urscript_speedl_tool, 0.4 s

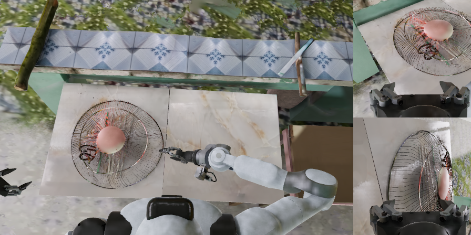R -36 1257 316, -78 59 22, -57 -81 17, 89. L -605 1135 194, 36 79 50, 82 -1 -58, 89. Camera 1379, 1 93 37, 100 -1 0

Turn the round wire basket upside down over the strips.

halt
